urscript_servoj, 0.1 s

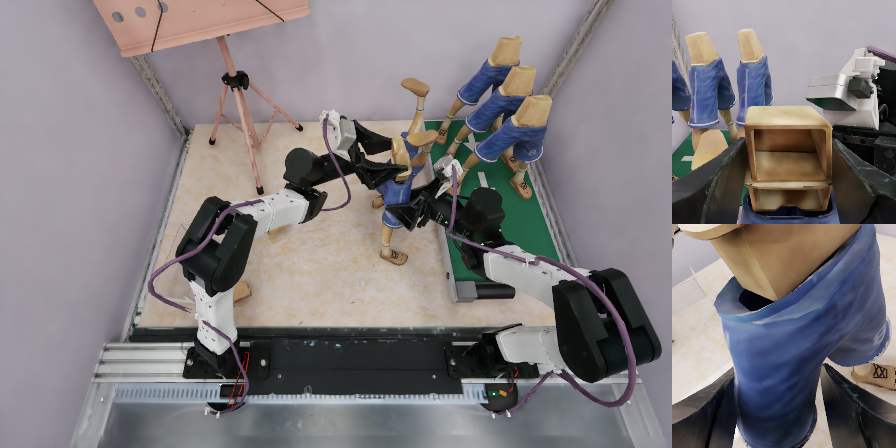R joints 16 77 29 47 -38 15, 324 -98 195, 59 81 -1, 77 -57 -28, 59. L joints -34 113 72 73 47 -21, 357 -88 315, 7 -93 37, -99 -10 -6, 57. Camera -117 19 860, 50 3 -87, 0 -100 -4
servoj([0.2852, 1.3429, 0.5033, 0.8214, -0.6583, 0.2637]) # right
rq_move(93) # right
servoj([-0.5861, 1.9698, 1.2650, 1.2791, 0.8222, -0.3730]) # left
rq_move(98) # left

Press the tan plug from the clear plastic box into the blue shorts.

rq_move(205) # right
servoj([-0.5881, 1.9969, 1.2247, 1.2689, 0.8356, -0.3661]) # left
rq_move(210) # left
